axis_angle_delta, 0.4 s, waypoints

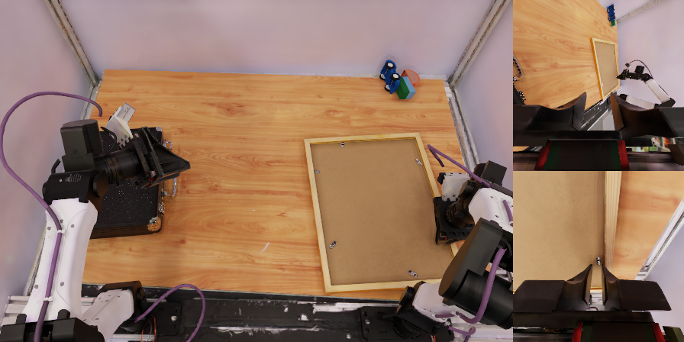R 196 -420 31, 23 -2 -97, 1 -100 2, 20. L 256 197 253, 59 -68 -43, -14 -61 78, 51. Camera -171 12 950, 51 3 -86, 2 -100 -2

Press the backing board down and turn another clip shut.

right position: 0.0 0.2 -0.5; rotation: 0.66 0.75 0.00 1.9; gripper: 2.0
left position: 0.0 0.0 0.0; rotation: -0.05 0.35 -0.94 0.8; gripper: 5.1
